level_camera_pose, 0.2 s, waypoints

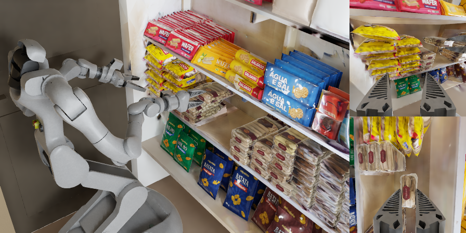R 135 1081 1756, 77 21 60, 17 -98 13, 48. L -185 1119 1947, 84 45 30, 33 0 -94, 119. Base. Camera 1308, 0 56 83, 100 0 0
R534770689577521560517402513048 L454780737584545530533500406119 B500500500

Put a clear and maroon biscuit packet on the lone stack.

R530771694577522561517402513043
